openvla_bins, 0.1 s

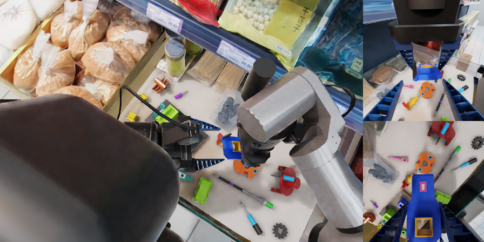R 147 66 691, 0 33 94, 6 94 -33, 56. L 85 57 678, 96 3 28, 7 94 -34, 72. Camera 886, 0 -33 -94

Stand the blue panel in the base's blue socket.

129 128 128 128 129 128 36 131 128 129 128 127 128 178
